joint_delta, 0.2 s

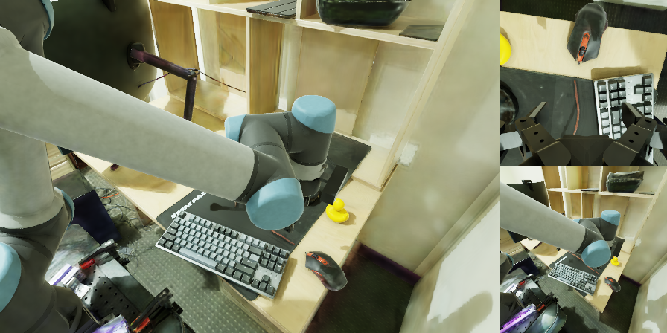R joints -226 -71 103 -123 -90 39, 496 -319 161, 1 0 -100, -100 -9 -1, 85. Camera 106 -467 668, 61 45 -65, 60 -80 0

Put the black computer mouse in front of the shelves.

R452600473431499547500
